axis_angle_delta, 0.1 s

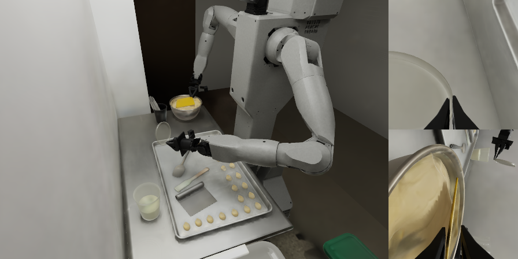R 256 -430 153, 48 81 -34, 18 29 94, 16. L 543 81 187, 68 -68 -26, -18 18 -97, 3. Camera 693 948 883, -26 -78 -58, -95 31 0

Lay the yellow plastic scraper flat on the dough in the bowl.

right position: -0.2 -0.4 -0.7; rotation: 0.37 0.14 -0.92 0.1; gripper: 1.7
left position: 0.0 0.0 0.0; gripper: 0.0
